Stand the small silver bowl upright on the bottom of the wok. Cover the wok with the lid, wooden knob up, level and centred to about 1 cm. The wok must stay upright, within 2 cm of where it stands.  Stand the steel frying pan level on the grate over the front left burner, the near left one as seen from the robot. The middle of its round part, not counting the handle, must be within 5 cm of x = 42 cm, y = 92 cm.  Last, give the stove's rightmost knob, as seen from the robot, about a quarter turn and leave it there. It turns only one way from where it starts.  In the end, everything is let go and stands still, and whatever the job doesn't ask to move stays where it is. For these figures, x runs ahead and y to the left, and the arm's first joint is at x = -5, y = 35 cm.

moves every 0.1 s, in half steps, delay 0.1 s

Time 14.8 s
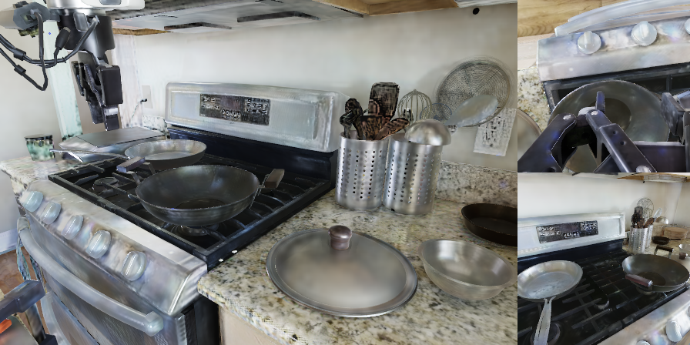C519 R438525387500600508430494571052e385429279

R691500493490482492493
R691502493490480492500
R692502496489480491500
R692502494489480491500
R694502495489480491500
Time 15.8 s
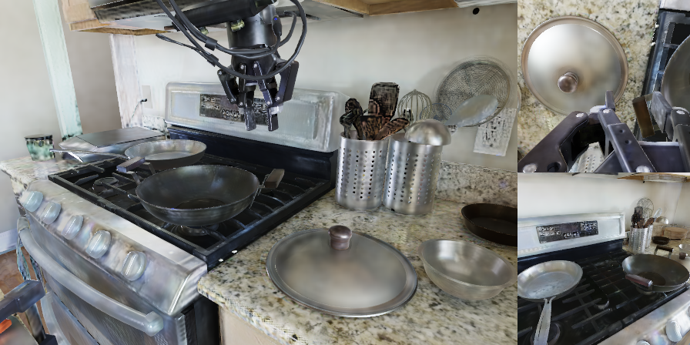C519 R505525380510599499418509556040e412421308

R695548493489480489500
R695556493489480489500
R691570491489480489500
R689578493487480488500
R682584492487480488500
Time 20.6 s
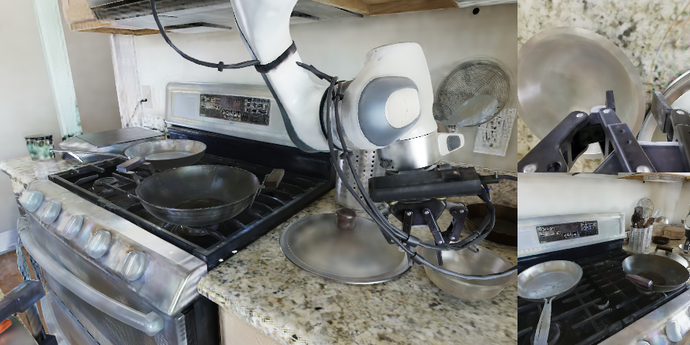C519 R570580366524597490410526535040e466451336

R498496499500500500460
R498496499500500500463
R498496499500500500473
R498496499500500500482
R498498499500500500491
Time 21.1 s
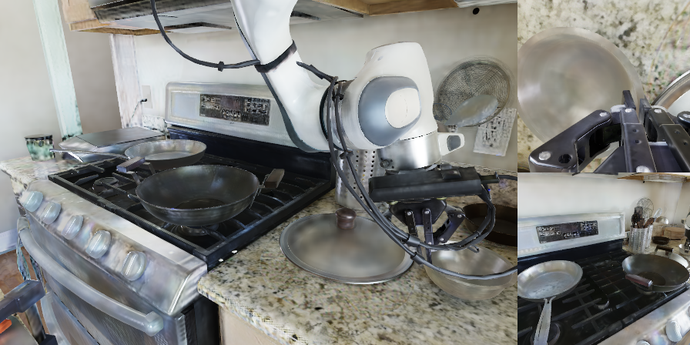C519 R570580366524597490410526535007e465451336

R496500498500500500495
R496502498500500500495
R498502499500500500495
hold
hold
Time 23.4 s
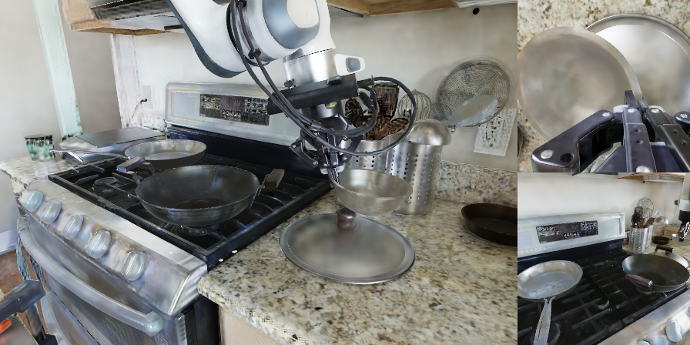C519 R532550387524597491409525533004e436429329

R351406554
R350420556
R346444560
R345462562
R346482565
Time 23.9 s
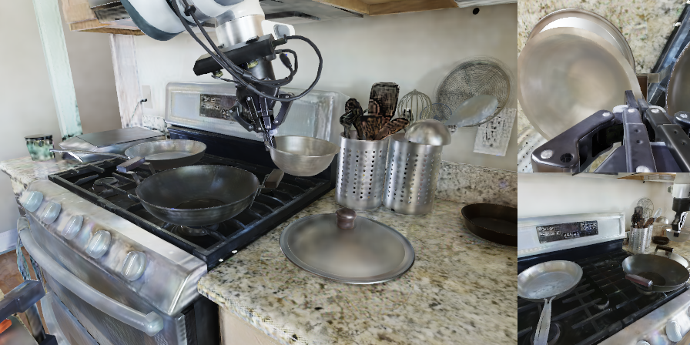C519 R503537399524597491409525533004e421423321

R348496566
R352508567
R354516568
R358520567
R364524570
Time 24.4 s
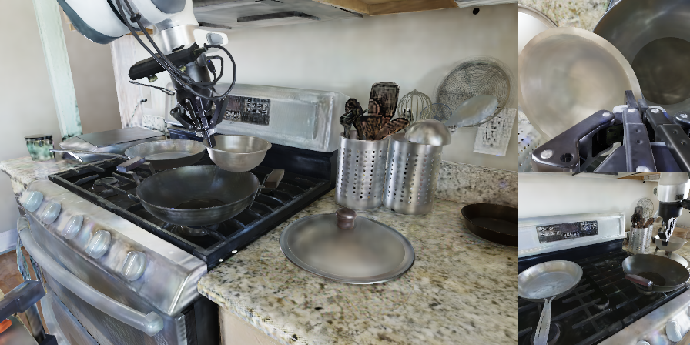C519 R473540412524597492409525533004e415422321

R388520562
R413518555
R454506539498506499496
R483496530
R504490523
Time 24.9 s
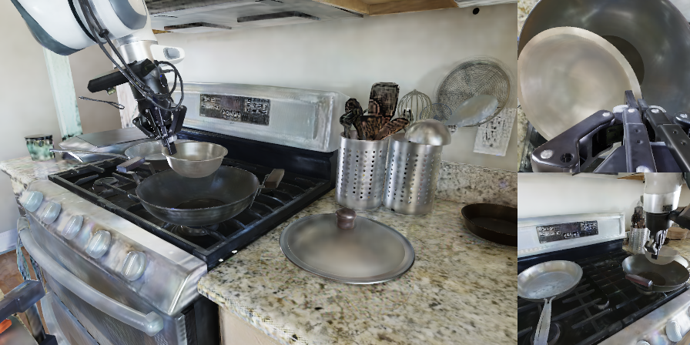C519 R452546420524597492409525533004e413423325

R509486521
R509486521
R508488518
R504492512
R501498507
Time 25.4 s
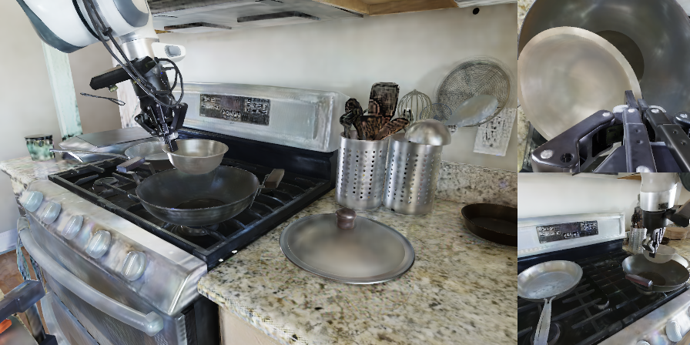C519 R453544422524597491410526535004e414423326

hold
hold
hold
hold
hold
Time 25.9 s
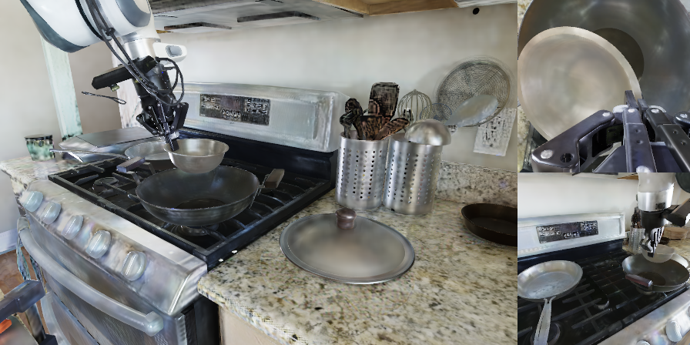C519 R453545423524597490410526535004e415423328

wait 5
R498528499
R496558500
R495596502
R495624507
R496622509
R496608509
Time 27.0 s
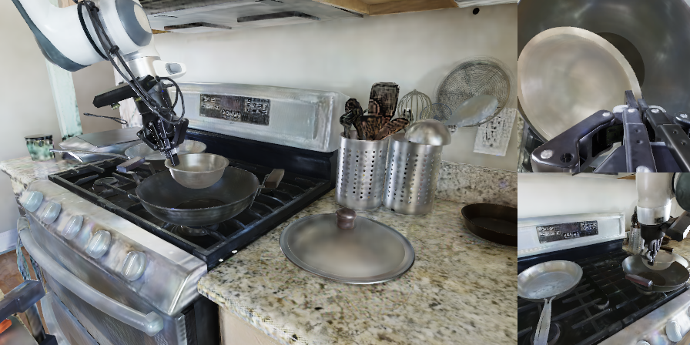C519 R453555422525596489410527534004e417425332

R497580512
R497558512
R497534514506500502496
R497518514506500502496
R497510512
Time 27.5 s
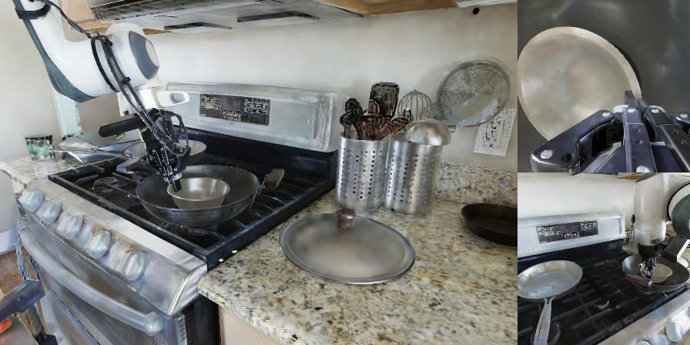C519 R453568421524596488410527534004e421429340

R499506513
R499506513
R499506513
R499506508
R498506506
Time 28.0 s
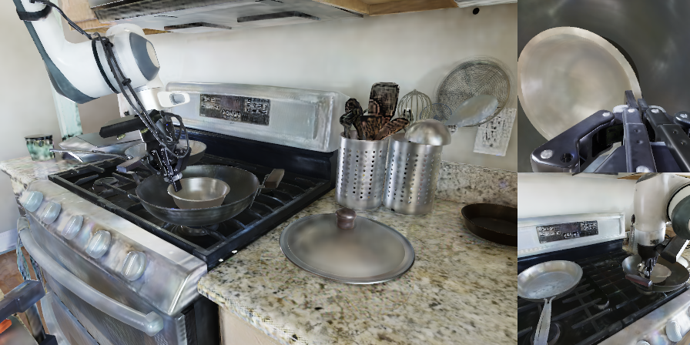C519 R453568422524597490410526534004e421429340

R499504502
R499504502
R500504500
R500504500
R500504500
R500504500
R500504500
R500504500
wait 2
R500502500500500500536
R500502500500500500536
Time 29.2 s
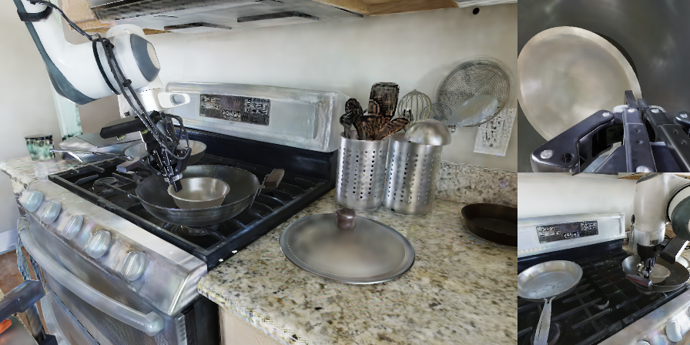C519 R453569423524597491410525535005e422429341

R500502500500500500534
R501496498500500500525
R502490501501500498516
R502488501501500498507
R502488501
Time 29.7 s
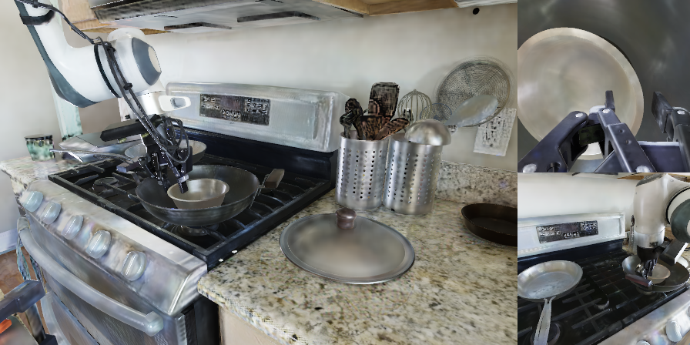C519 R452570423523597491410525535041e422430341

R501490498
R500492496
R499494493
R499496493
R499496493
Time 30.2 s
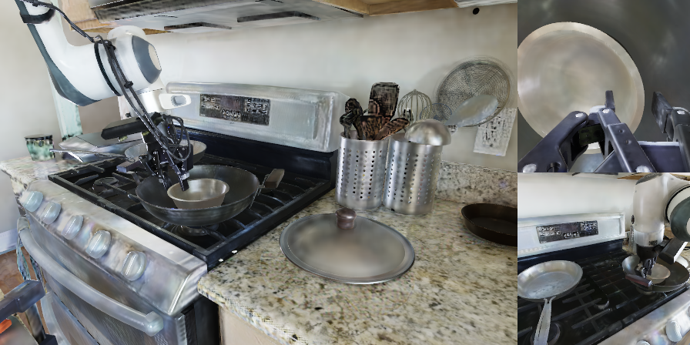C519 R453569424524597492410525535041e422430341

R497498490
R497500490
R497500492
R494468498502504501500
R490436503506510500500
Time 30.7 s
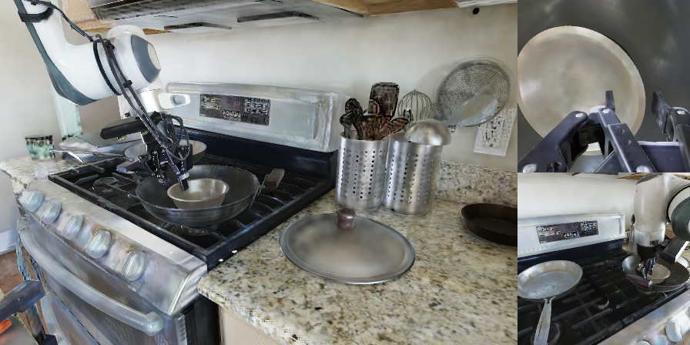C519 R453569423524597491410525535041e421429340

R520404493512518503500
R550384479517524505500
R595398459519526506500
R630422441519522508500
R651446432519520508500
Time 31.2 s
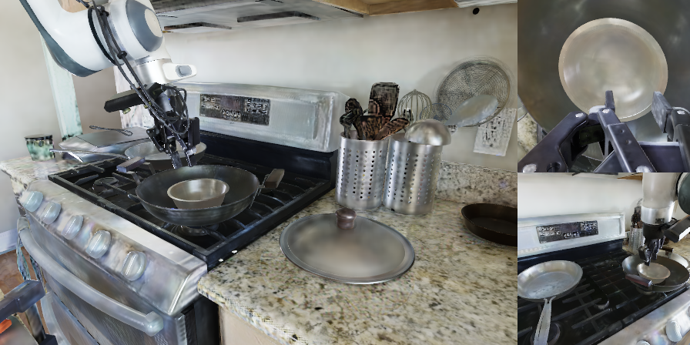C519 R462552421524597496415523548041e418424330

R656462436520520510500
R654472444522518509500
R654474450523518507500
R657484454523516507500
R661490455524516505500
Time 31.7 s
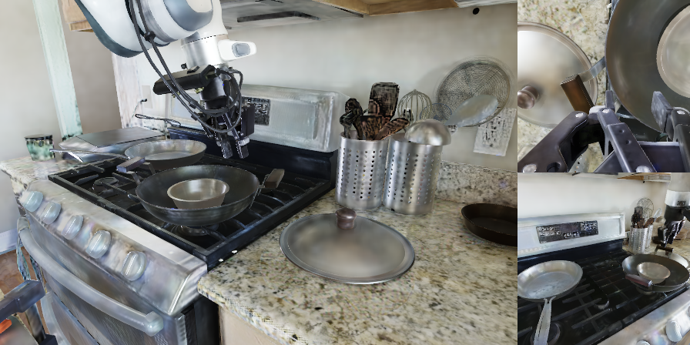C519 R491544407522598502424516563041e420423321

R667502460524518505500
R675516463522518505500
R675532468520518504500
R676542470520516504500
R655542479517512500500
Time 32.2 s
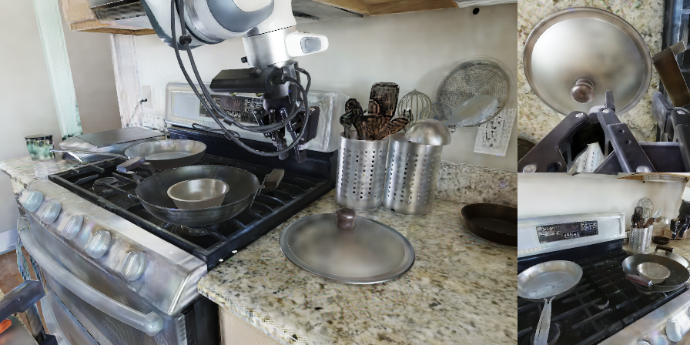C519 R519543395520597510433505574041e427424321

R635538486515510500500
R595530500511504500500
R561520510507502499500
R539514516505498498500
R528510516505498498500
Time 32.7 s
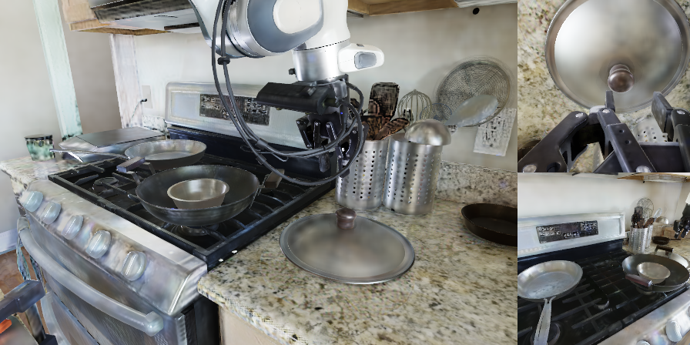C519 R535547390519597514438501579041e436428326

R526508515505498498500
R524510514505498498500
R521510511
R517510507
R510506502
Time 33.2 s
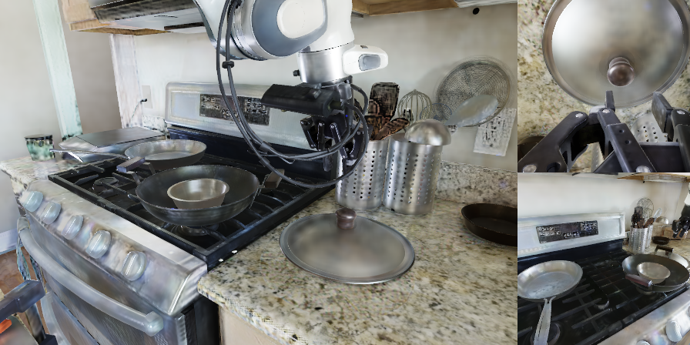C519 R537548392520597516438500578041e438428327

R506502500
hold
R498496499
R496496500
R494496500
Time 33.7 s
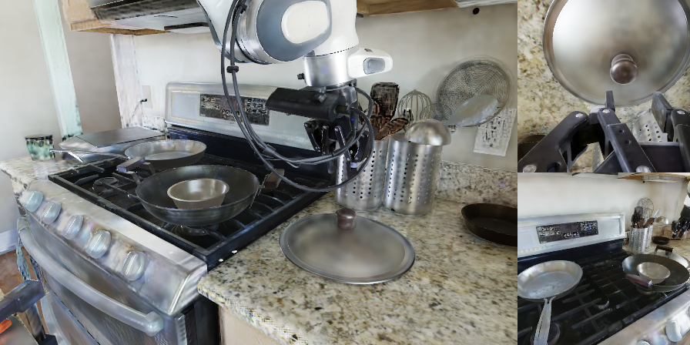C519 R539549392520597516437500578041e439429328

R494498500
R494498498
R494498498
R495498496
R495496496
R501528503500500500531
R508560507500500500531
R516600513500500500529
R525630519500500500520
R529630518500500500511
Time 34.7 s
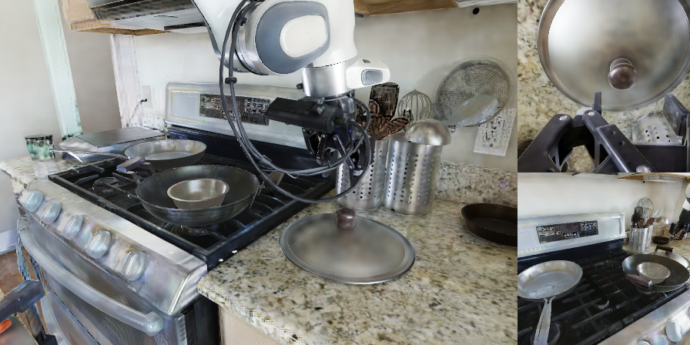C519 R539555393520596517438499578066e442431330

R532618522
R532588522
R530566521
R526540517
R520524515
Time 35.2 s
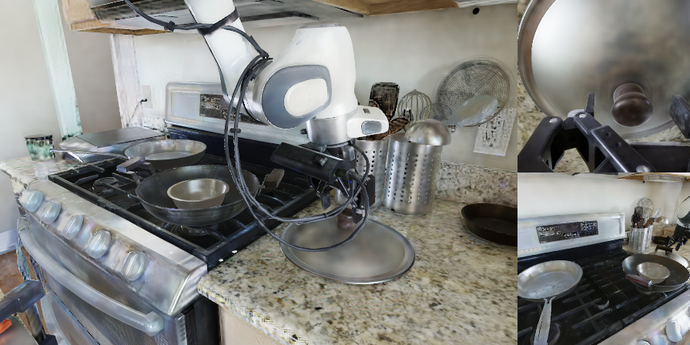C519 R541573395520597517438499578073e451439337

R515512510
R513508510
R510508508
R509510506
R509510506
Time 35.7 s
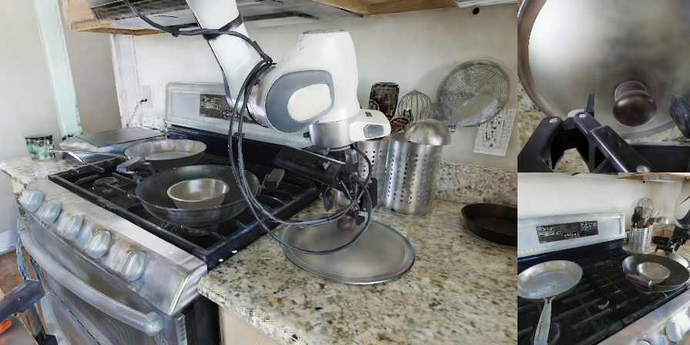C519 R543574396520597517438499578073e453441338

R507508505
R505506504
hold
hold
hold
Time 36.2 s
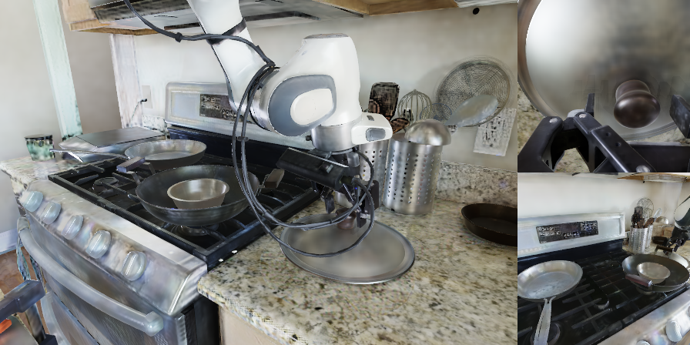C519 R544575396520597517437499578073e454442339

hold
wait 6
R496498498498500499460
R496498498498500499460
R496498498498500499460
R499498497498500499460
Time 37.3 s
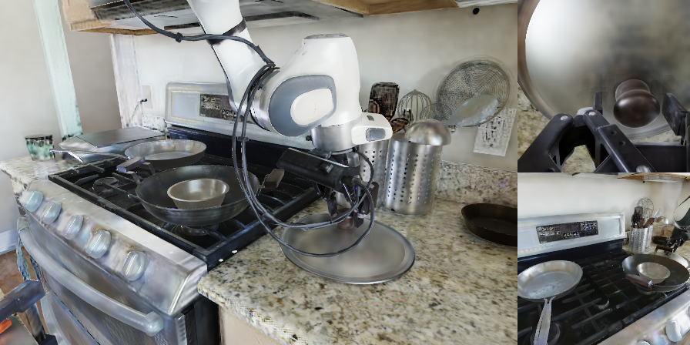C519 R544575397520596517437499578055e454442339

R499498497498500499460
R500498496498500499460
R500498496498500499460
R500498496500500500460
R500498496
